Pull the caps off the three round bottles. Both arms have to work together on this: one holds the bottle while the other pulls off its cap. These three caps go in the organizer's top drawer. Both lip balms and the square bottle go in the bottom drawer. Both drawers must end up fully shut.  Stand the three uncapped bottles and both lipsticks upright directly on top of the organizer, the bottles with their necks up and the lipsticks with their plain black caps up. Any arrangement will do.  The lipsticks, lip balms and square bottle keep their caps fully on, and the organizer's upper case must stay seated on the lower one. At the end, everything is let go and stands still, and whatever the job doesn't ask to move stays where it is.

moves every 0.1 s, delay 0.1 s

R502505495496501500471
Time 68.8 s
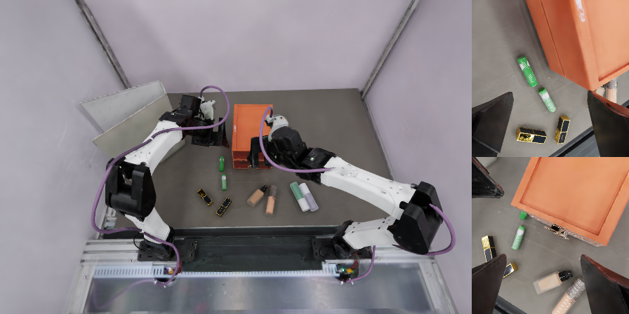C559 R512683368449561561585529543086 L473699386549578539586462467085

R504509491492503499471
R507518482486506498479
R510524475481508498500
R511528470478509498500
R511530467476510498500
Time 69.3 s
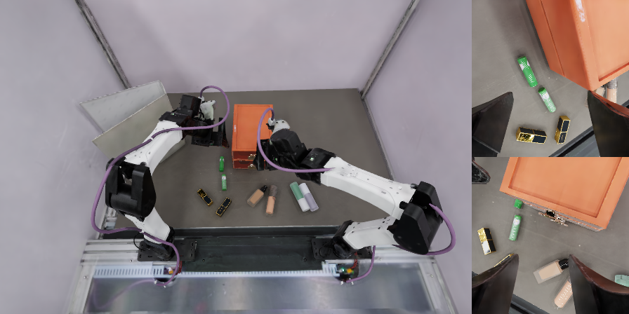C559 R515689363454570554588533533057 L473699386549578539586462467085

R511532465475510498500
R512534463474510497500
R513535461473510497500
R514536460473510497500
R515536459473510497500
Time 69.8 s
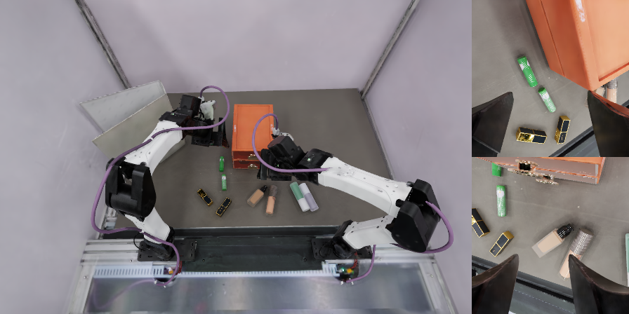C559 R519699353460583540592537515057 L473699386549578539586462467085

R515535460473510497500
R511525471480507497500
R510522474481507498500
R509518477483507498500
R510519477483507498500
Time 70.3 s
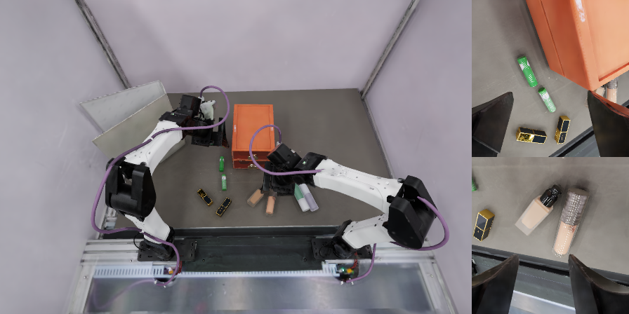C559 R522709341465592519593536497057 L473699386549578539586462467085

R509515482486506497500
R509513484488505498500
R508511486489505498500
R509511486490505498500
R508511487490504497500
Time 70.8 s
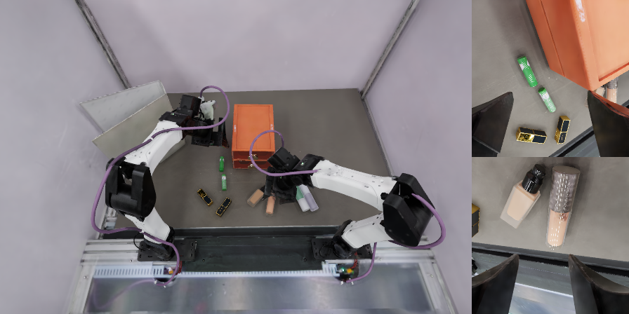C559 R524714337467594510593534487057 L473699386549578539586462467085

R508510488491504497500
R508510488491504497500
R509510488491504497500
R508508489492503497500
R507506492493503498500
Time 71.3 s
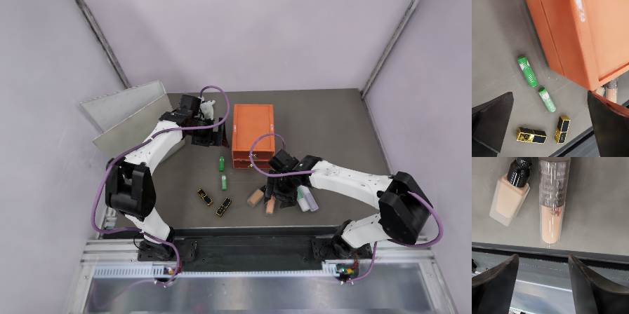C559 R525716334468595505593532483057 L473699386549578539586462467085

R506504493495502498500
R506504494495502498500
R506503495496501498500
R506503495496501498500
R506503496497501498500
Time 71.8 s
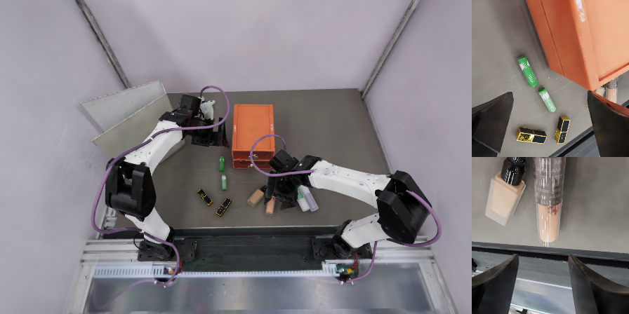C559 R526717333468595502593531481057 L473699386549578539586462467085

R504502496498501498500
R503502497
hold
hold
hold
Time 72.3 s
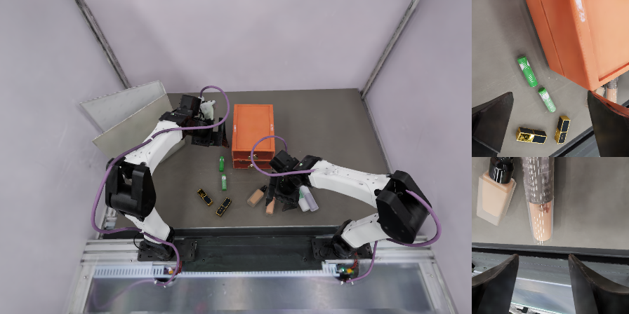C559 R527718332470595500593529479057 L473699386549578539586462467085

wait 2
R496508503
R494515505500499500500
R493515506
R492515507
R490511507503499503500
R491511507503499503500
R491510506503499503500
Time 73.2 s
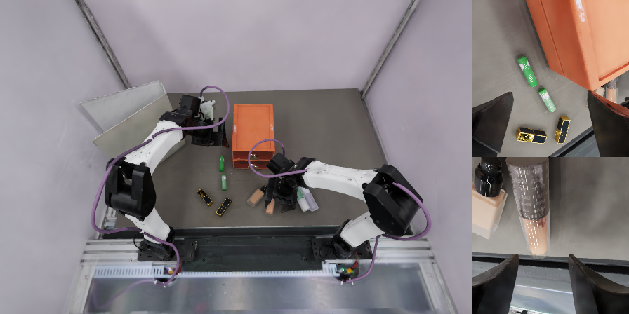C559 R527724333472596498594527478057 L473699386549578539586462467085

R492508506503499503500
R492507506503499503500
R492507506503499502500
R492508505502499502500
R493506504
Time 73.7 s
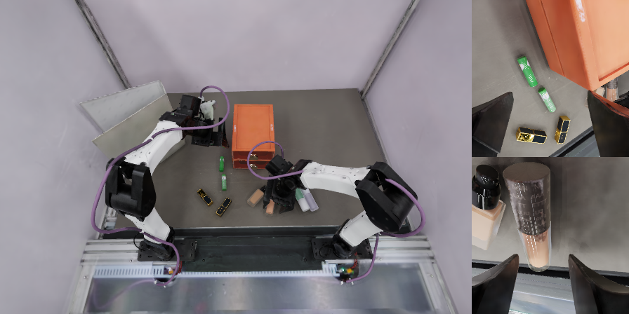C559 R525728333472596499594527478057 L473699386549578539586462467085

R494503503502499502500
R494500503502499502500
R495499503502499502500
R495499503
R495499503
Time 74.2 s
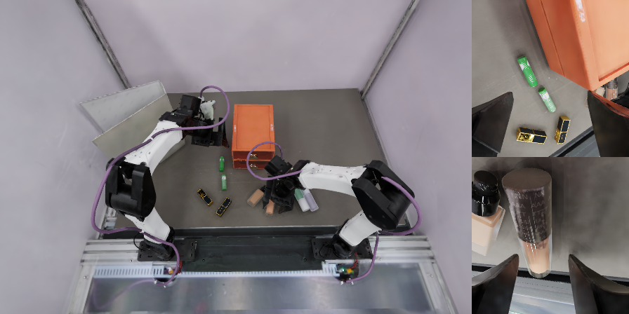C559 R525729334472596499594528478057 L473699386549578539586462467085

R496499502
R497499501
R498499500
hold
hold
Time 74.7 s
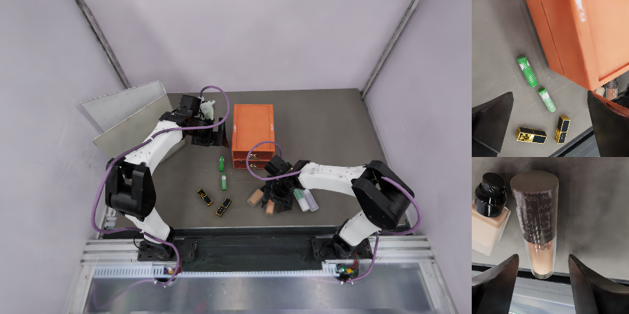C559 R524729334470596500593529479057 L473699386549578539586462467085

hold
hold
R500499500500500500460 L506491494502497501480
R500499500500500500460 L513482488504494503480
R500499500500500500460 L518471480506491504485
R500499500500500500471 L519459476509488504500
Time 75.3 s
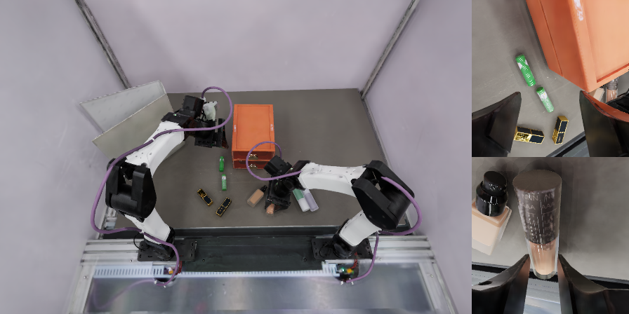C559 R524729334470595500593529479030 L477698383546579540588465469066

R500499500500500500471 L515452476511485504500
R500500500500500500471 L506463485509486503500
L504467485508486504500
L504467486508484505500
L507459482510483506500
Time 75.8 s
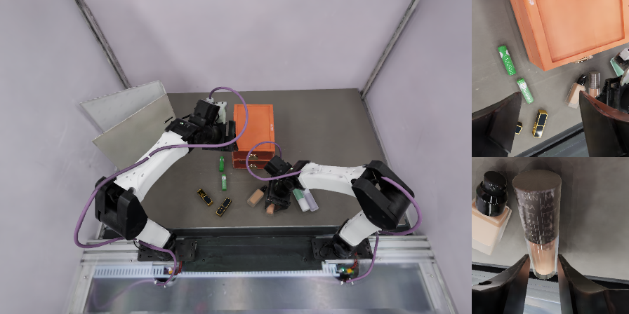C559 R524729334470595500593529479030 L483687374536578551593473476066

L507458487511487503500
R502493500 L504455487514485503500
R503486499 L502458485515482505500
R504483499 L502462486514482506500
R507469501503499501490 L507470486517483506500
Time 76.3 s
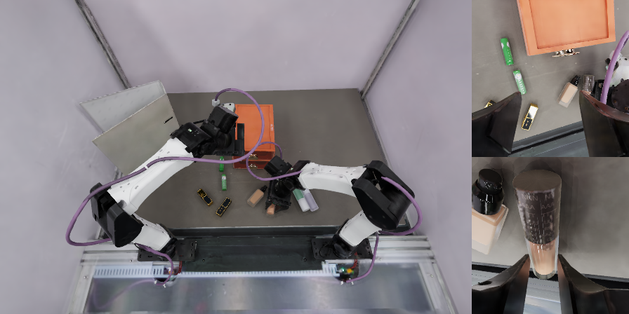C559 R525729333472596498594527479030 L490676365525574563597482482066

R509457504506498502490 L504482492518482507500
R509452506507497503490 L501492495518482508500
R517452510510496502490 L505508500517485507500
R525457511512494500490 L506523507517487507500
R534460512514493498490 L509535511517488507500
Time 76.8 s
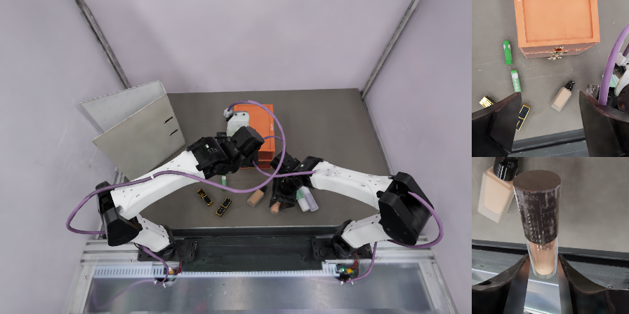C559 R529715332469595503594532485030 L494675359512564576599493491066

R527469511512494498490 L509523513515491504500
R527469514512494497490 L513519515515493500500
R529470516513493497490 L514518517515495497500
R535466519515492496490 L515526518515496498500
R529470517514493497490 L514521514513497499500
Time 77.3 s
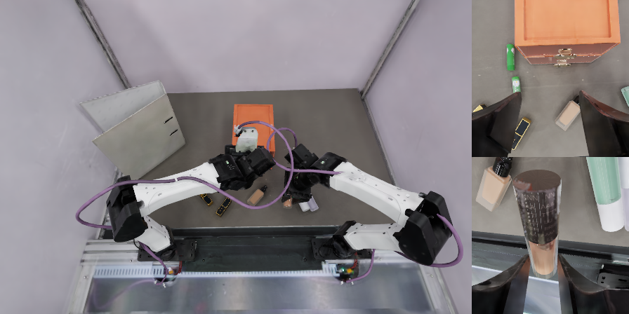C559 R538707335470595511595531494030 L497688361504557582600500495066

R529469517514492496490 L516522516513498499500
R532470518513491495490 L516521518513499498500
R538468521515491494490 L516527519514499499500
R530472519513492495490 L512519516512499500500
R529471519514490493490 L511510519511499499500
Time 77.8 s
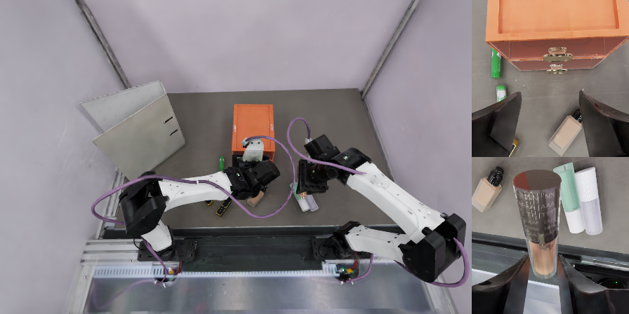C559 R551696340473594522596527506030 L501705365503550587600504495066

R530471520513489492490 L510499523510499497500
R536468523514489491490 L508498526510498497500
R537466525515489489490 L503500521508498500500
R532468522514487489490 L499499516506497501500
R526471519513488489490 L497495510505498501500
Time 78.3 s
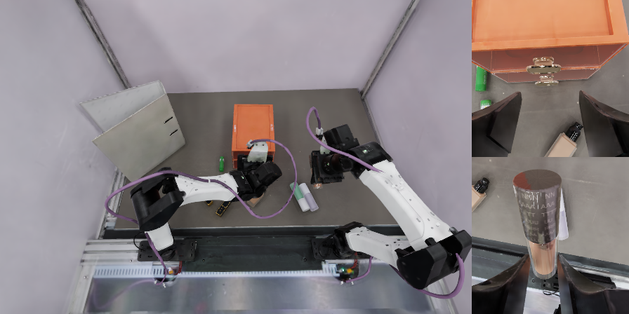C559 R561688346478593530597516520030 L506707370505545589600502493066

R522475517511490490490 L497493508505497500500
R517481514509493492490 L496494507504497500500
R512485511507496495490 L495495507504497501500
R508488510506498497490 L495496506503497501500
R506489509506500498490 L496497509502498501500
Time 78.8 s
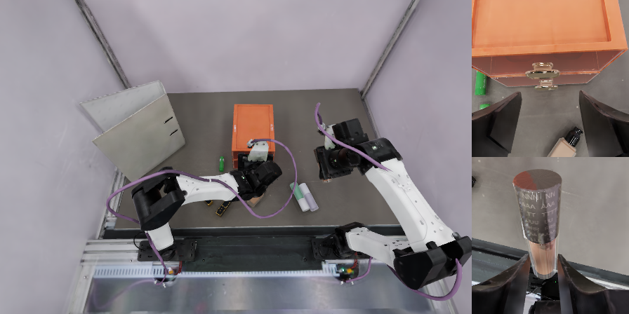C559 R565685348482593532595508530030 L505706371504542591600501495066

R505489510506501499490 L498499510
R505488510506501499490 L500500511
R504489509506501499490 L502500510
R502492507504501499490 L504499507
R501496505 L507497507
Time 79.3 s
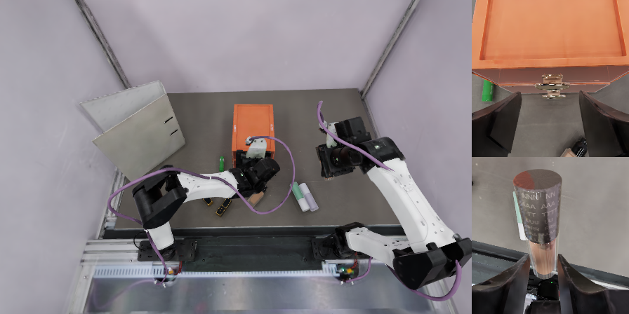C559 R567682350484592535595505530030 L503706375501541591600504497066

R500498503 L508497508
R499499503 L509497508500502498500
R499500502 L510496506500502497500
R499500502 L511494504499503496500
L512493502499503496500
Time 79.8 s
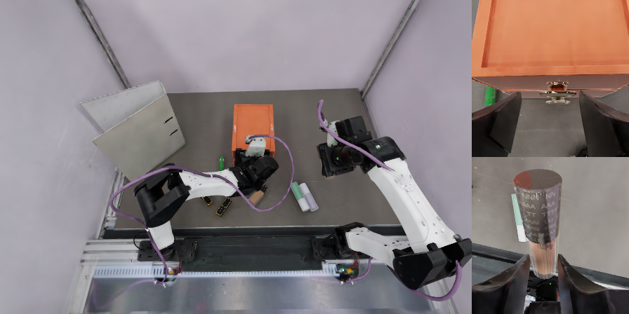C559 R567682350484592537595504530030 L502707377500541591600505498066

L511493502499503496500
L512493501499503496500
L512493501499503496500
L511495501499503497500
L507498500499502498500
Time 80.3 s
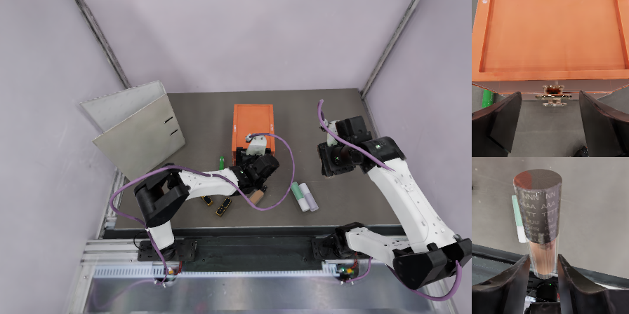C559 R567681351484591537595504530030 L504706378501540592600503497066

L503501499
L501502499
L500502499
hold
hold
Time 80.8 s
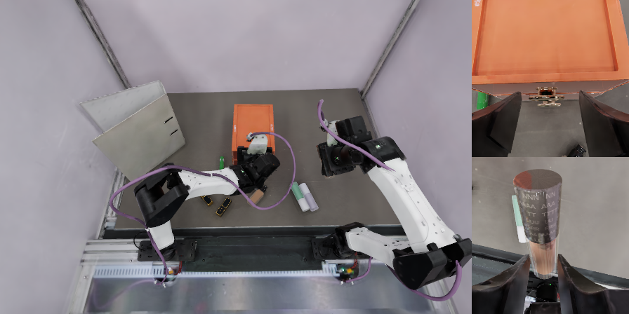C559 R567681351484591537595504530030 L505705378503541591600502495066

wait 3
L498500499500500500460
L496500500500500500460
L496500500500500500460
L497500499500500500462
L497500499500500500462
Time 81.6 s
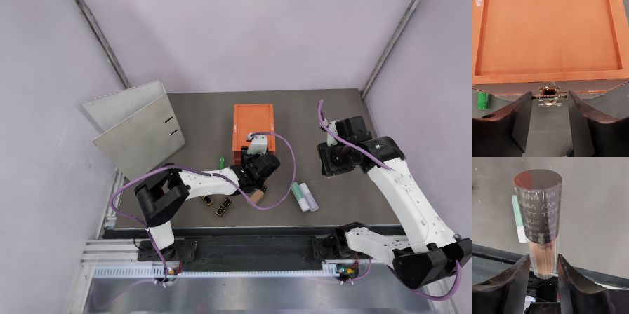C559 R567682351484592537595504530030 L505705378503541591600502496039

L497500499500500500462
L497500494
L497500488
L496500473
L493501460
L493501460
L492501458
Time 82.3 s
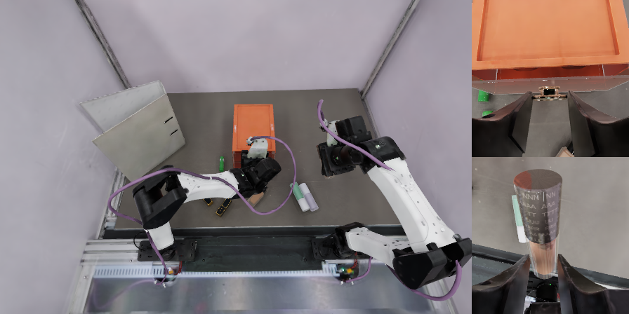C559 R567682351484592537595504530030 L505705370503541591600502496039

L492501462
L492501462
L492501471
L492501476
L492501478
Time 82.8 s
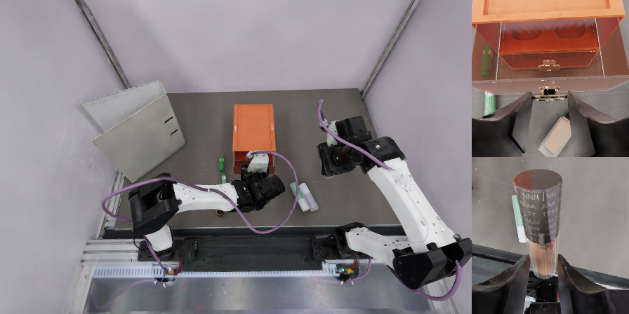C559 R567682351484592537595504530030 L505705361503541591600502496039

L492501478
L492501479
L492500482
L492501484
L492500485
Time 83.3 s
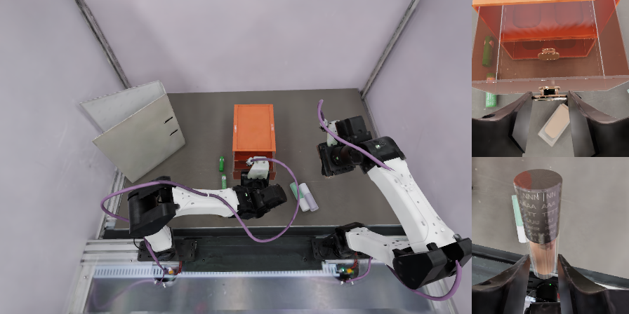C559 R567682351484592537595504530030 L504705354503541591600502496039

L492501485
L492500487
L492500490
L492500493
L493500495
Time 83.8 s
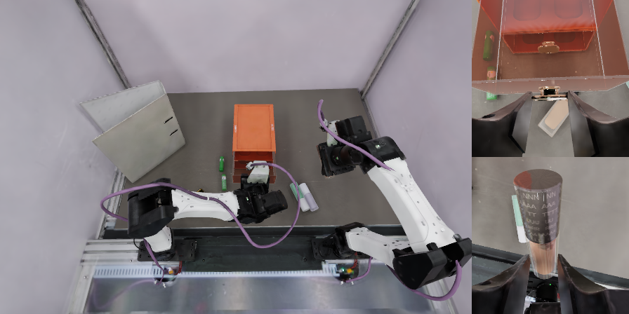C559 R567682351484592537595504530030 L504705351503540591600502495039

L493500495
L493500496
L493500498
L494500500
L496501501
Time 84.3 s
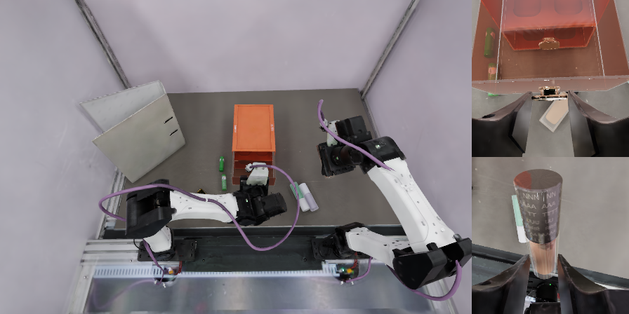C559 R567682351484592537595504530030 L503705349504541591600502495039

L498500502
L498500502
L498500502
L498500502
L498500502
L499500502
L499500502
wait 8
L506496501501500496527
L513490500501500492527
L513491500501500492525
L515491497501501493500
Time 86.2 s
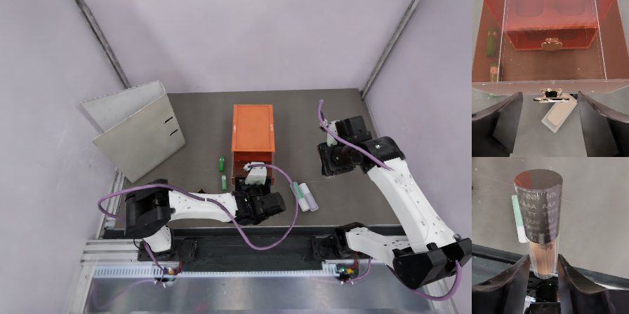C559 R567682351484592537595504530030 L503705350503541591600501497065

L508495486501502498500
L501500475500502503500
L497498473494503498500
L497495474487504492500
L498490481482503485500
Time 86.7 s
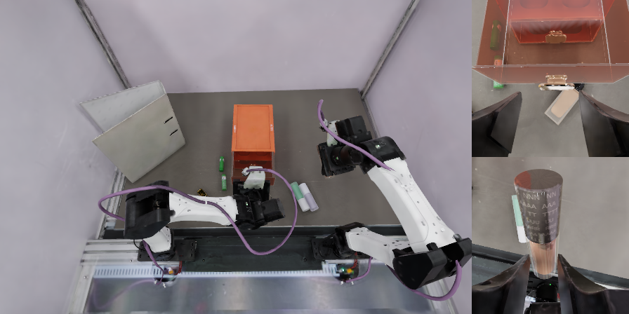C559 R567682351484592537595504530030 L501706346502542591600501498065

L498488481478504480500
L499490481476506479500
L500494479475508480500
L503493479474510479500
L506491480474511479500
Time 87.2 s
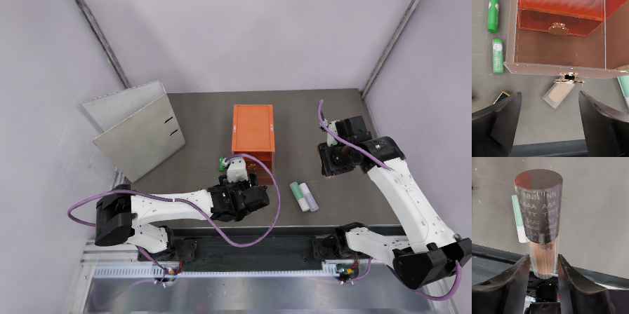C559 R567682351484592537595504530030 L495701344511557581598478502065

R507498499502498497490 L509488481475513478500
R515496499505496494490 L511485481476514477500
R522491496508492488490 L513483482477516477500
R527487493512489483490 L515480483478518476500
R517486489514487480490 L517477485479521476500
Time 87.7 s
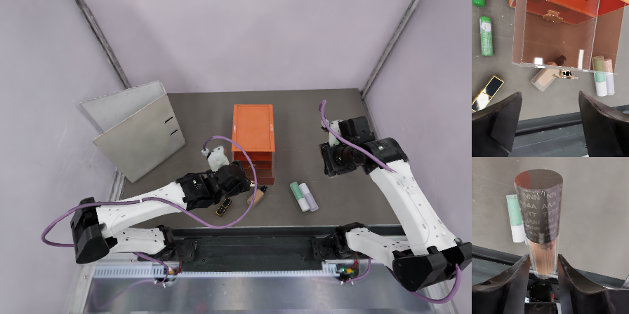C559 R570679351487590542594497535030 L492695344531570564587451511065

R508488486514486477490 L519474485481523475500
R493489486513486477490 L522470487482525474500
R486491487513489476490 L524463488484526473500
R482491489514493477490 L527456492486527471500
R480491491516497477490 L529450495487528470500
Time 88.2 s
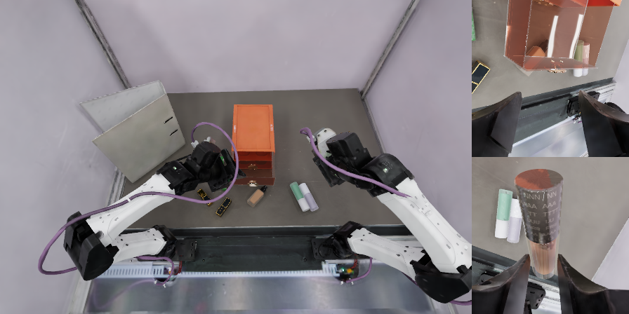C559 R562674344493583555578470555030 L491691346552573544574435519065

R479490495518500478490 L529451496488529470500
R477487500521501479490 L527452495489529470500
R487484505519504486490 L525459490493526475500
R484481508521503488490 L523458490494526475500
R481478510523501489490 L521457492494526475500
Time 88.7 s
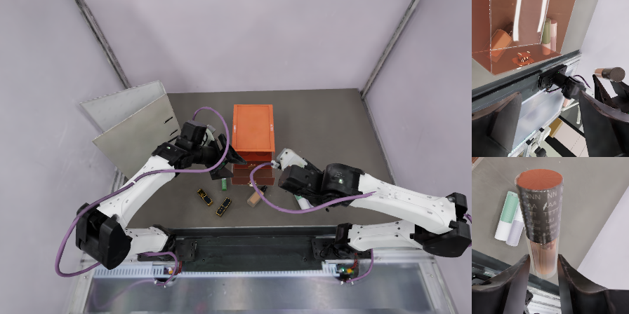C559 R548676340505576565562447558030 L495683350574563524559423523065

R484479510520500489490 L518461494496523478500
R476483511521497487490 L516463494495524476500
R476482514523497487490 L514464490494525475500
R481480514521497490490 L513466490496522477500
R478482514521496490490 L511468490496522478500
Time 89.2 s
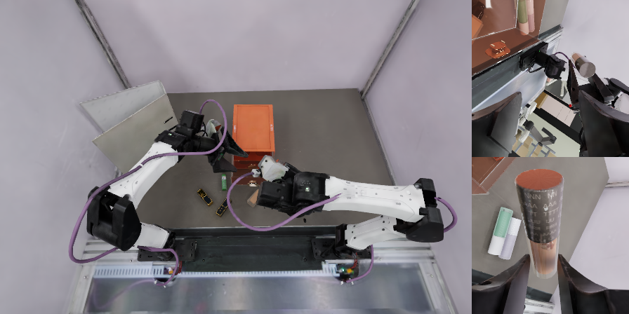C559 R538675341511565575550431552030 L497677352585552508548417527065

R481481516520496491490 L509469486497521478500
R480480517521495490490 L508468488497521478500
R483481514518496491490 L507472489498518480500
R485481512517496492490 L507474488500516483500
R488481511516496492490 L507475488503513485500
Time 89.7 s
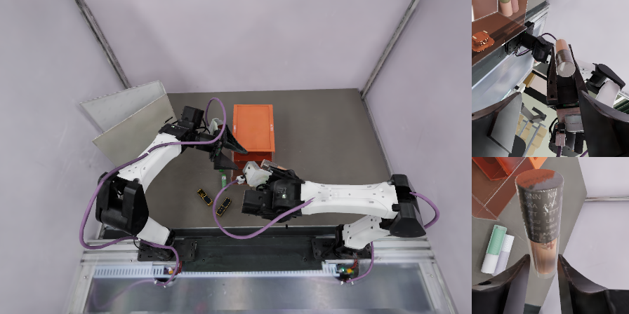C559 R529676344513553584541420544030 L498675352591540493540414531065

R489481511516496492490 L507475489504512487500
R491482510515497492490 L507476491505511488500
R492483509515497492490 L506477492505510488500
R493485508514498491490 L506480492504509489500
R494486507514498491490 L505486491501508491500
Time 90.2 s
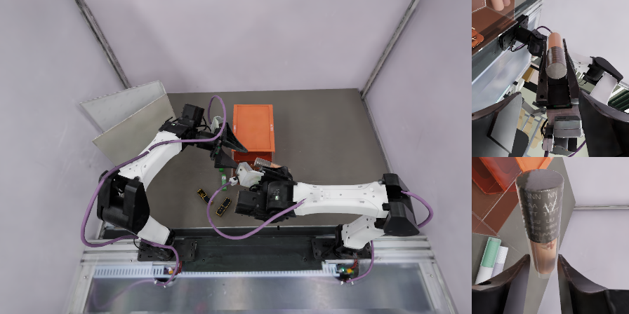C559 R525675347512546588536416540030 L499671351593536491537411527065

R497487506513498491490 L504490493501506493500
R500487504511499493490 L503492495501504495500
R503488502510499493490 L502494497501502497500
R505488501509500494490 L501497499
R505489501509500494490 L500499500
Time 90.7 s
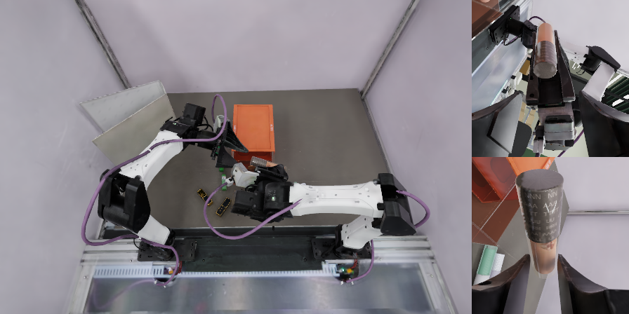C559 R522674348511542590533413536030 L500668350594530486532409524065

R506489501508500494490
R506490501508500495490
R505492501506501496490
R504493501505501498490
R502494501503501499490
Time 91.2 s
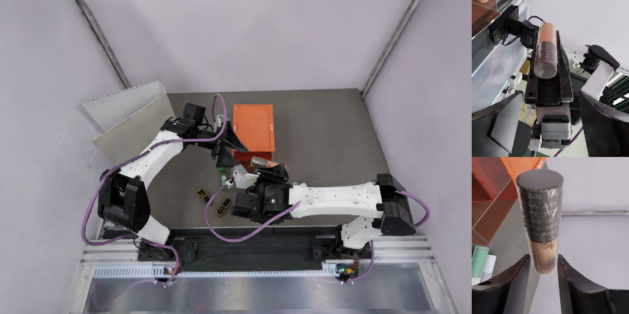C559 R523673348512536592529410532030 L500668350595529486532408523065

R501497501
hold
hold
hold
hold
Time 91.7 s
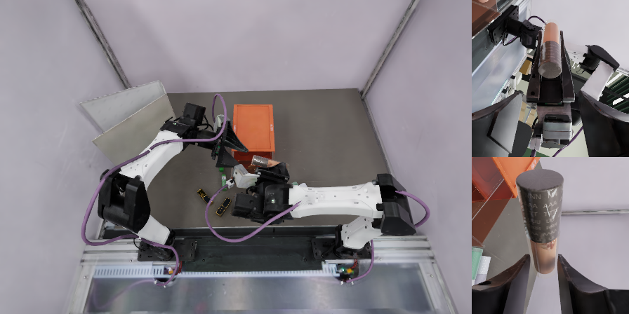C559 R524671348513534593528408529030 L500668350595529486532408524065

L509503498500500501487
L518505497500500501487
L518506497500500500491
L518509498
L515508502
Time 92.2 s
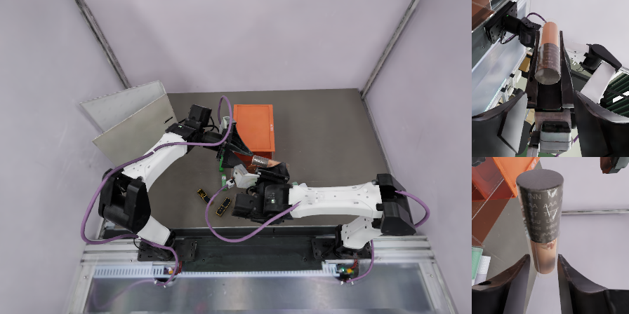C559 R524671348513534593528408529030 L504669347594529483533409524053

L515507503501497501500
L512505503502497501500
L511506503502497501500
L509507503501497501500
L509508502
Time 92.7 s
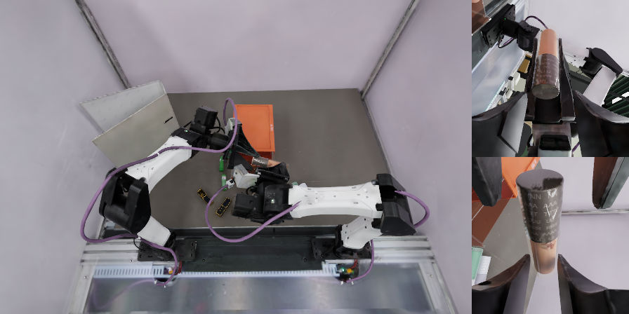C559 R524671348513534593528408529030 L509670347594529484532408524053

L509508502
L510508502
L509508503
L506509503
L503509504
